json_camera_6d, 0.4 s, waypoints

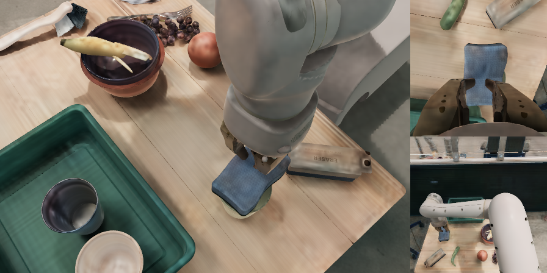R 64 29 496, 1 46 89, 75 59 -31, 36. Camera 597, 0 -46 -89
{"arm": {"position": [0.064, 0.029, 0.496], "rotation": [0.666, -0.667, 0.336, 0.746, 0.588, -0.312], "gripper": 0.036}}

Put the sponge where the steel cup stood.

{"arm": {"position": [0.068, 0.040, 0.500], "rotation": [0.666, -0.664, 0.340, 0.746, 0.592, -0.306], "gripper": 0.098}}
